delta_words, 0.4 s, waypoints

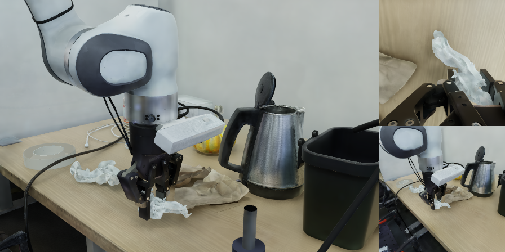R -65 344 630, -1 100 0, -64 0 -77, 37. Camera 384, 0 29 96, 100 0 0

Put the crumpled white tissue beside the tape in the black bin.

R right 21 up 111 near 5 tipaway 0 close 37
